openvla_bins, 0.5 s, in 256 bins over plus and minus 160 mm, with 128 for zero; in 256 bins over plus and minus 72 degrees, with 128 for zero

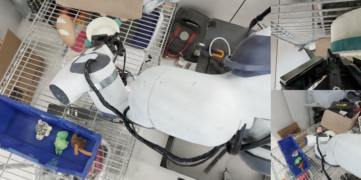R -69 -200 792, 38 -62 69, -90 -41 13, 5. Camera 758, 0 -29 -96

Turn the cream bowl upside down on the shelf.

116 112 81 113 151 91 0
